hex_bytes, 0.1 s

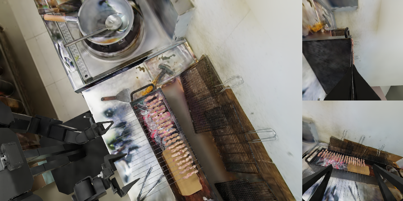R -83 755 -129, 85 33 41, 51 -29 -81, 99. L -216 1031 49, 88 -1 47, 2 -100 -6, 1. Camera 1289, -1 99 16, 100 1 0

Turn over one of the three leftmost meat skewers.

80080080080080080001B800800800800800800FFF
